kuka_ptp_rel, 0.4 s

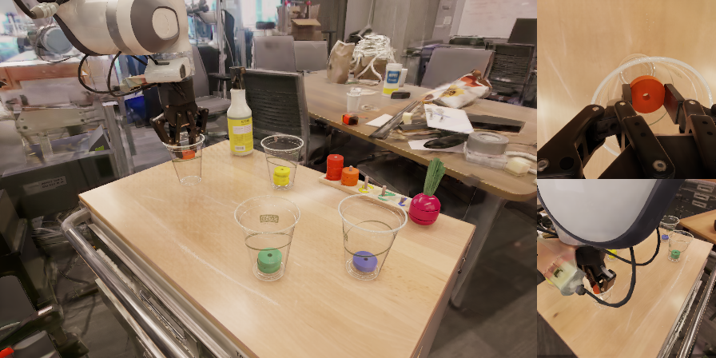R joints 25 24 0 -111 -1 135 117, 564 263 79, -1 0 -100, 100 -2 -1, 36. Camera 216 -332 355, 64 61 -47, 68 -73 -2

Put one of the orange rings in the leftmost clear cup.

PTP_REL {A1 0.04, A2 -0.05, A3 -0.05, A4 -0.20, A5 -0.07, A6 0.30, A7 0.37}
GRIP(50.9)
